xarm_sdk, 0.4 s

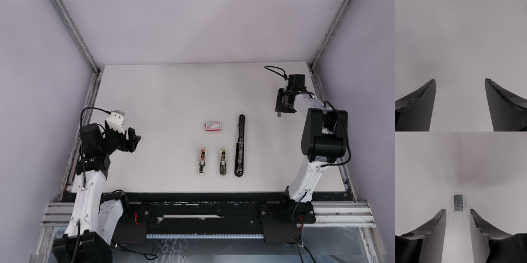R 449 -356 52, 57 -8 -82, -13 -99 0, 25. L 268 281 161, 82 -37 -43, -41 -91 0, 59. Camera -167 -6 957, 49 3 -87, 0 -100 -3
right.set_servo_cartesian([449.2, -356.3, 51.7, 179.7, -35.1, -7.1])
right.set_gripper_position(245)
left.set_servo_cartesian([268.0, 280.7, 160.7, 179.5, -64.5, -23.8])
left.set_gripper_position(586)

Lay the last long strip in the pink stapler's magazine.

right.set_servo_cartesian([450.8, -355.6, 49.4, 179.9, -35.4, -6.9])
right.set_gripper_position(244)
left.set_servo_cartesian([268.1, 280.8, 160.6, 179.6, -64.5, -23.9])
left.set_gripper_position(598)
